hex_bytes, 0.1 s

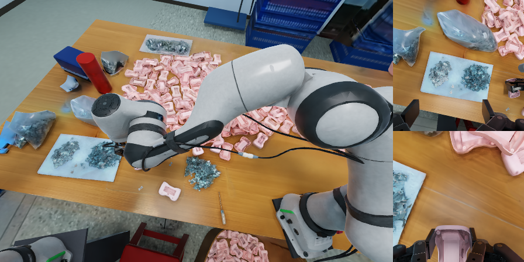R -194 657 238, -3 100 4, 95 1 33, 51. L -494 357 202, 13 96 23, 98 -16 10, 90. Camera 710, 8 88 48, 100 -9 0

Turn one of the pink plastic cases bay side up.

7F38087BE7E48767C5E0A7F08868717AE76B800000
